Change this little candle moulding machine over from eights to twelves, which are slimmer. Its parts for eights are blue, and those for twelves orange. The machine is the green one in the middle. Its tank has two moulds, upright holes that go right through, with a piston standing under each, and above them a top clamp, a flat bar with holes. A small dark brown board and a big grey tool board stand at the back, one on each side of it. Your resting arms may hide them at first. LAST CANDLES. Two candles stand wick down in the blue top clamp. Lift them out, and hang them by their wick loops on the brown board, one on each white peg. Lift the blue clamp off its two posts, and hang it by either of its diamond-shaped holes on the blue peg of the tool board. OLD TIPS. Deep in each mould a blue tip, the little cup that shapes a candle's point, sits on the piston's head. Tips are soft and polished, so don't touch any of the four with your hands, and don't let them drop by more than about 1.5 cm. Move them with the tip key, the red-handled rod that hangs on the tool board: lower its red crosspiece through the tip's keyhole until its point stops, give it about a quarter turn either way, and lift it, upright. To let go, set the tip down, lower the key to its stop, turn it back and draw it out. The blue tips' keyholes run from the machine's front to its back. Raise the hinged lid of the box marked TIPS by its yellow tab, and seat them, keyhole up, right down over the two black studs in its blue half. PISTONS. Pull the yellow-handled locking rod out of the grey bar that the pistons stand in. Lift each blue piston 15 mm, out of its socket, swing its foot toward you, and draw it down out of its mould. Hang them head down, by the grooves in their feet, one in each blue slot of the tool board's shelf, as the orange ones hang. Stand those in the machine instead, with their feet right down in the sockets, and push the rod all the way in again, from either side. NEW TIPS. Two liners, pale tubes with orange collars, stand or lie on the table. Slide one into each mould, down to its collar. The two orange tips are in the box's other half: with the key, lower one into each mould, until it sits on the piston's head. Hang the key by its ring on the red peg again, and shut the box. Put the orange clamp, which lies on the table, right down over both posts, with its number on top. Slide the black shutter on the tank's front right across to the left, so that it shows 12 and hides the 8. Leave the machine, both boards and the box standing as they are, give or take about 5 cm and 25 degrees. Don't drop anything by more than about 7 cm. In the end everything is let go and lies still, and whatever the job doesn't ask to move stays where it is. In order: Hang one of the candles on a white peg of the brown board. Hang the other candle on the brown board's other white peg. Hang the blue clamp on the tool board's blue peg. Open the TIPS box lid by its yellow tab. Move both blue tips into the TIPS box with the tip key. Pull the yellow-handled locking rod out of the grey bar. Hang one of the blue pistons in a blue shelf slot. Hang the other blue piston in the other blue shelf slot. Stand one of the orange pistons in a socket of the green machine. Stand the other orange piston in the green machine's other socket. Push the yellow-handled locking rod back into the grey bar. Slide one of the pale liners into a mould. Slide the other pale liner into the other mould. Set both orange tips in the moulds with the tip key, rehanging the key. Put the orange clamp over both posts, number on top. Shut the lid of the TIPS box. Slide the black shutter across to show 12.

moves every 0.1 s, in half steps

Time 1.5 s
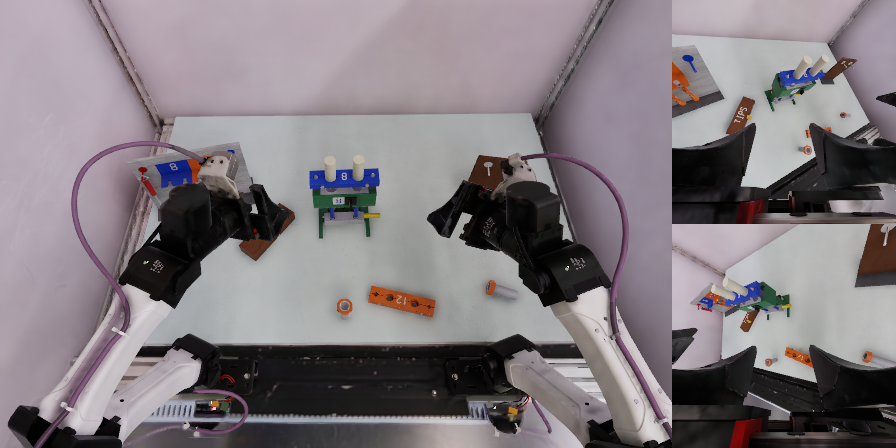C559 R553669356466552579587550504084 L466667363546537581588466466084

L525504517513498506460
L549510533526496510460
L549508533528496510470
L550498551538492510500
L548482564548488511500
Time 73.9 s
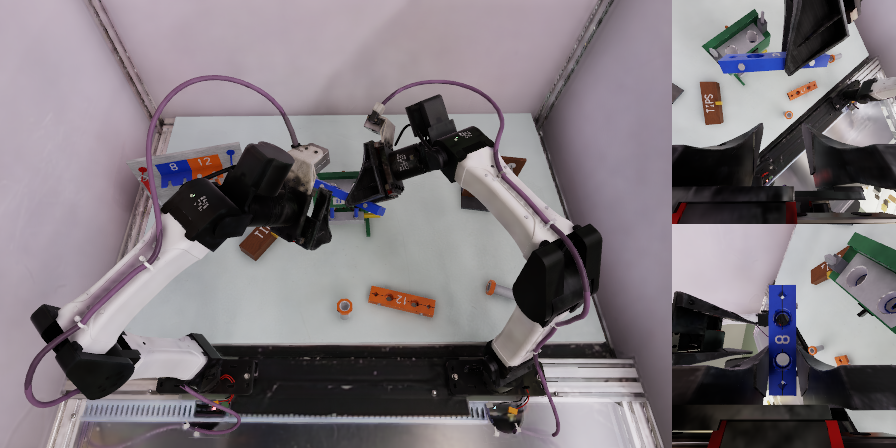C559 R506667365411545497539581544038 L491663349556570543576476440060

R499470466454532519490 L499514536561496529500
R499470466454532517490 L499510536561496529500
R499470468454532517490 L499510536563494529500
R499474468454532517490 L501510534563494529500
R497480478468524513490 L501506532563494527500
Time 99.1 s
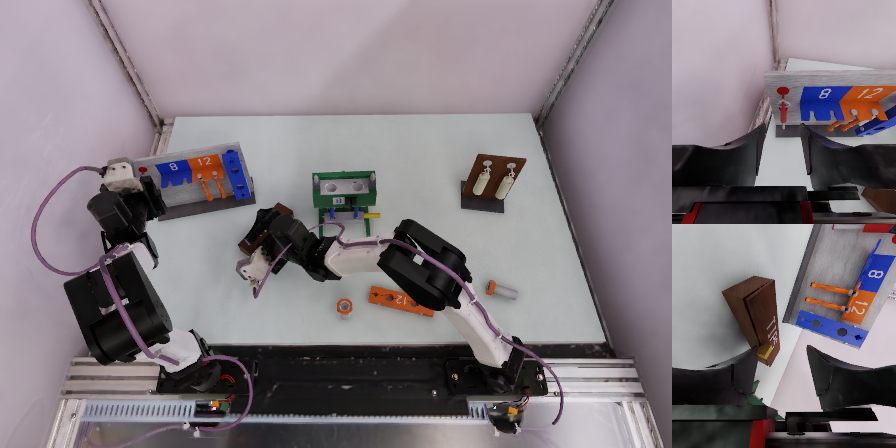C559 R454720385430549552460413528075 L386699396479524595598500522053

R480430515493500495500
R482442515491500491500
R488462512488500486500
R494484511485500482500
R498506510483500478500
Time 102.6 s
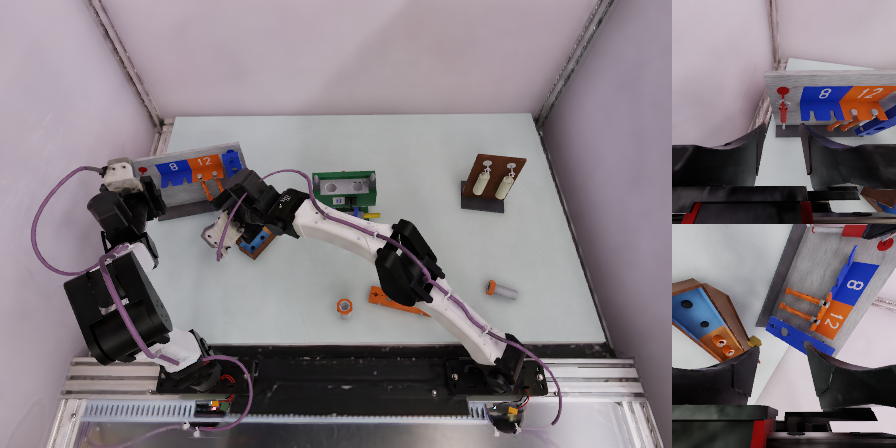C559 R442705394437563546449422536074 L386699396479524595598500522053

R515530494493502491500
R515530494493502491500
R513530494493502491500
R513530494493502491500
R513530494493502491500
R513528494495502491500
R513528494495502491500
R513528494495502491500
R513528494495502491500
R513528494495502491500
R513530494495502491500
R513530494495502491500
R513530494493502491500
R513530494493500491500
R513530494495502491500
R513530494495500491500
R513530494495502491500
R513530494495502491500
R511518494495500493500 L498502512500500498472
R508506497495500495500 L496508525498500498472
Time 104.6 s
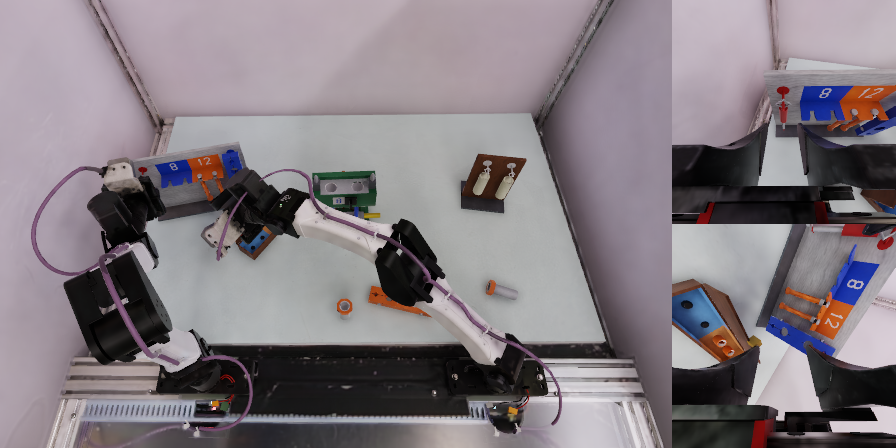C559 R442705394437563546449422537074 L386699396479524595598500522046

R504496497497500496500 L493508533500500500480
R500486500 L492496544
R500472498502500502500 L491476550509500505500
R500458498505500505500 L490464552511500504500
R512444488507500507500 L490462542511500504500
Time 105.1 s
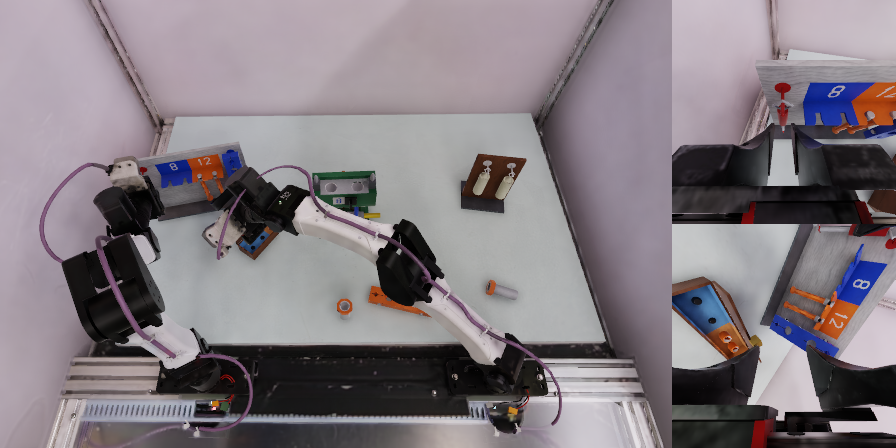C559 R443706393440567544446425540074 L385706400479529593598499522025

R527430478505500509500 L493464531509500503500
R548416471500502516500 L495466521509500503500
R555398474500504526500 L497466519509502503500
R540374484503504536500 L499468518509502503500
R502346502515502544500 L499468518509502503500
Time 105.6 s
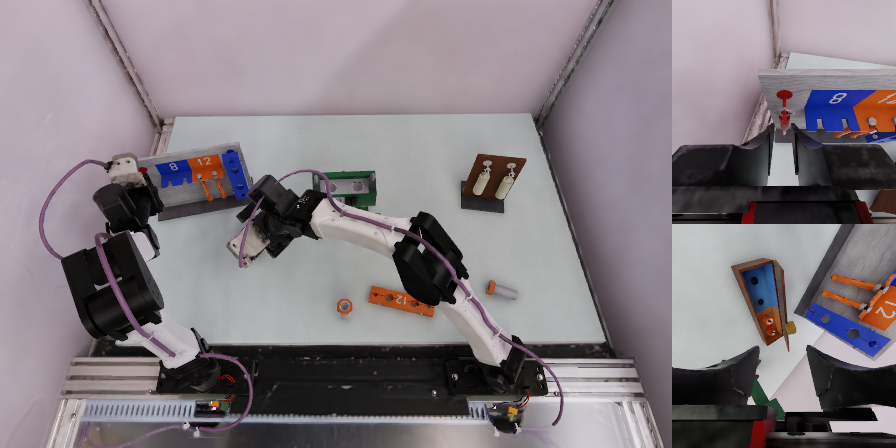C559 R459713386449578536441437551075 L385705401478528594597500523025

R467336511523498547500 L500472516508502501500
R451352511527496544500 L502482512
R480366499517498544500 L503492506
R511362490509502549500
R509358493511500549500
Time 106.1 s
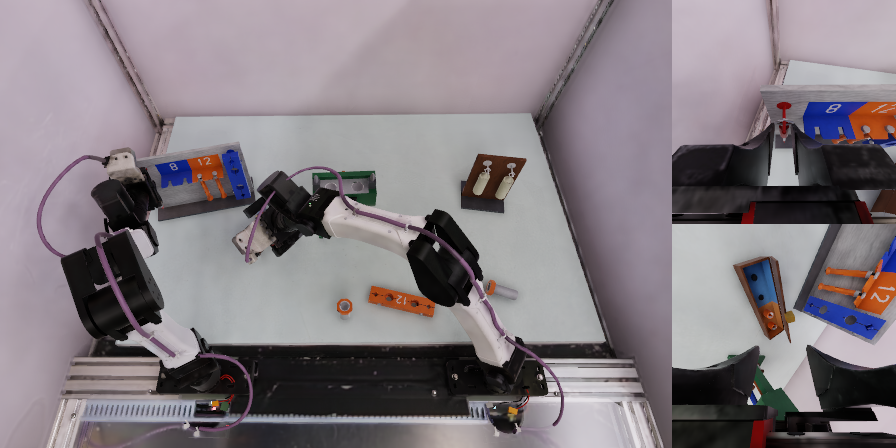C559 R464709384445576535448436557075 L384701403478525595597500522025

R487342506519500548500
R458344516527496546500
R470360504521498545500
R501362496513500549500
R528352486506504556500
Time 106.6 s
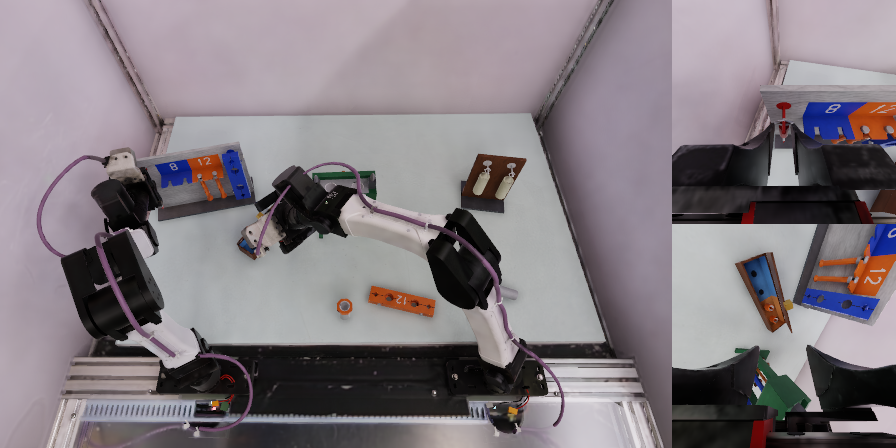C559 R468704383440572534455434560075 L384701404478525595597500522025

R516344496512502553500
R487342510520500550500
R459360512527496543500
R476380504520496541500
R505376493513500547500
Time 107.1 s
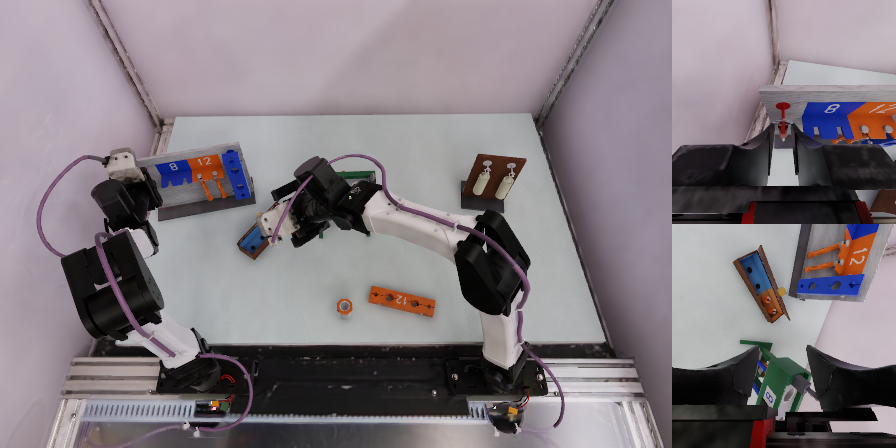C559 R476698381435568533466434567075 L385701404479524595598499522025

R530362485508502553500
R517352493514502551500
R491350507521500547500
R484360504521498547500
R507376493513500547500
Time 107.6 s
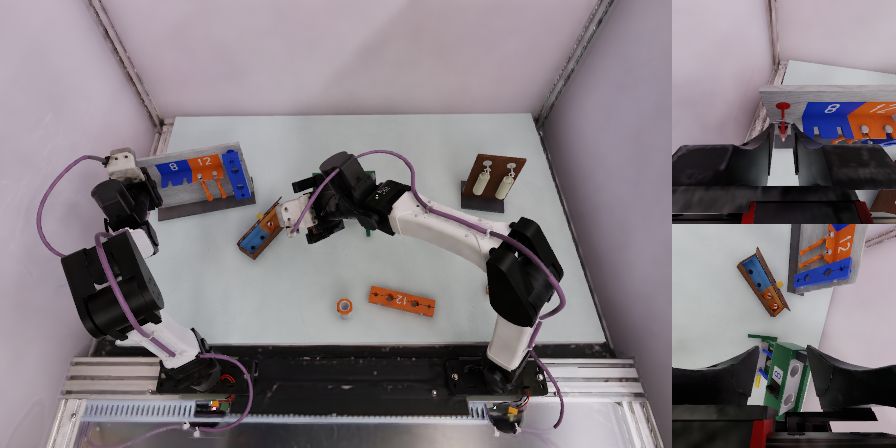C559 R484692379429563532477436574075 L385701404479524595598499522025

R534372485506502552500
R543356488508504555500
R516356498516502550500
R516366496514500553500
R525386492508502553500
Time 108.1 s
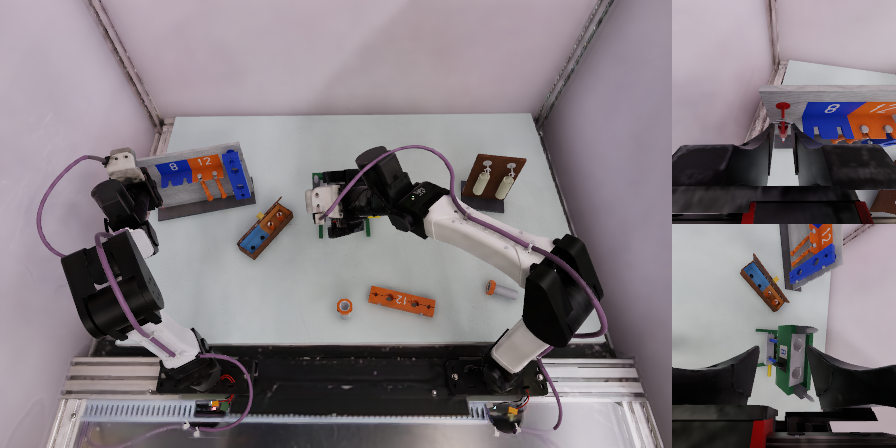C559 R496685376423555532493442581075 L385701404479524595598499522025

R525402492507500547500
R540394498508504553500
R536386499509504559500
R548400497503506562500
R555406500502508564500
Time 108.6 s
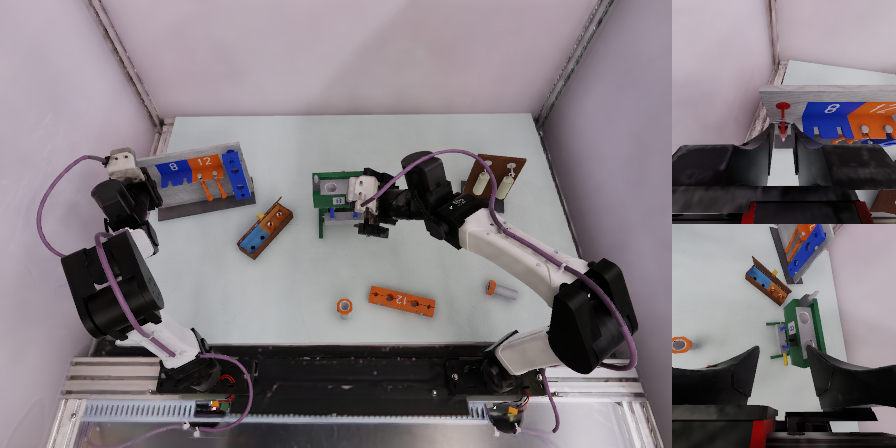C559 R511685374417545533513458590075 L385701404479524595598499522025

R549412505504506564500
R545420503504504564500
R543424506505504562500
R544426508507504562500
R541422506511504557500
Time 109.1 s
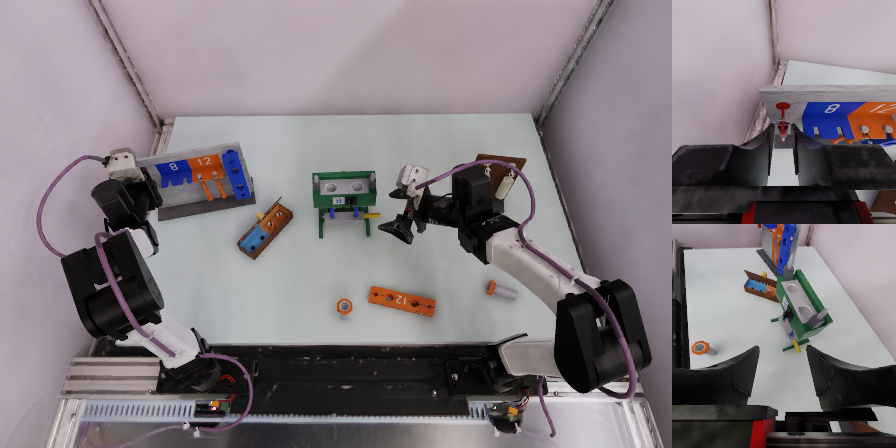C559 R526690374412529539536486592075 L385701404479524595598499522025

R533418507516502550500
R525414506521500543500
R509410505531496532500
R507418503532496526500
R505426503532496522500
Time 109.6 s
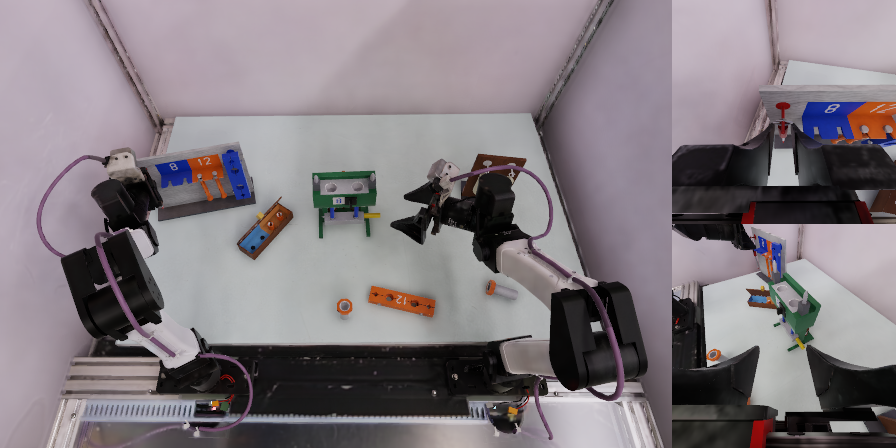C559 R533689375411516542543503590075 L385701404479524595598499522025

R509434505531498520500
R511438506531498518500
R507442507531498516500
R507444507530498514500
R507448507528500512500
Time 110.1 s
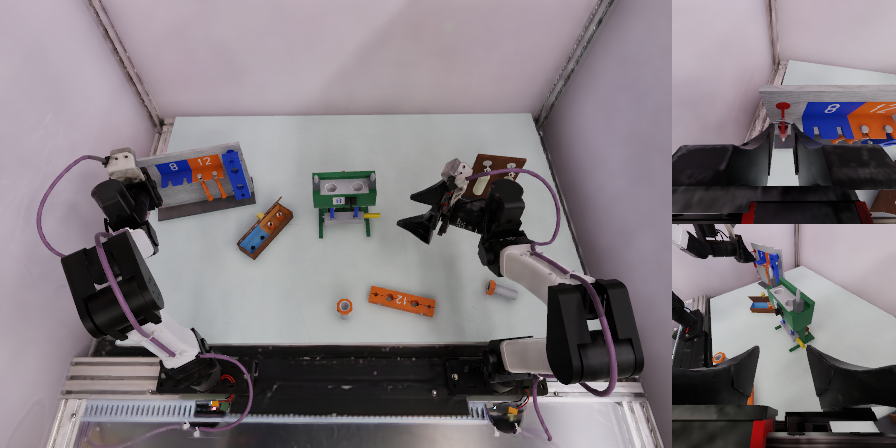C559 R536688375411510544545510589075 L385701404479524595598499522025

R507446505530500510500
R503446506533498507500
R497446505535498505500
R493448505535496503500
R493448505535498501500
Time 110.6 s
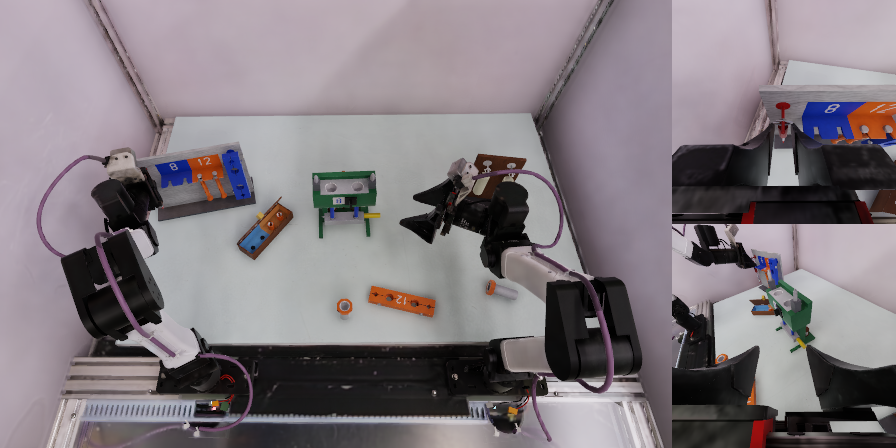C559 R537688375411507545545514588075 L385701404479524595598499522025

R493450505535498501500
R495450507534498499500
R495452507534498499500
R497456507530500499500
R497458505528500500500
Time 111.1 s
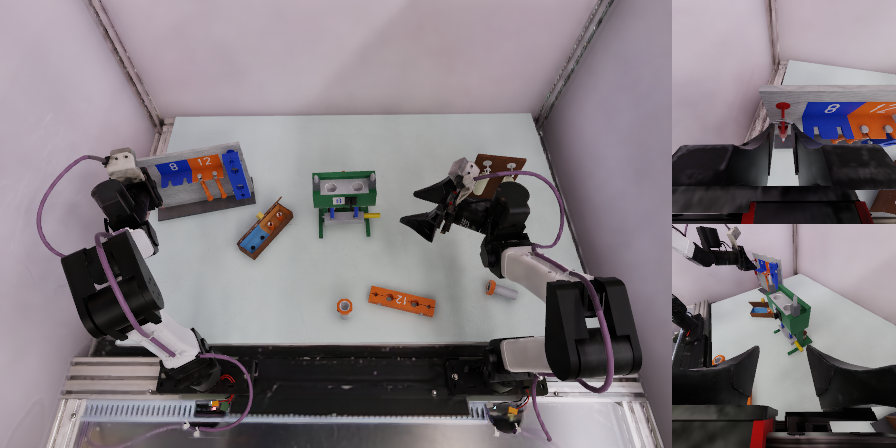C559 R537685376411504545545508589075 L385701404479524595598499522025

R499466504522500501500
R498476502516500500500
R498488502508500499500
hold
hold
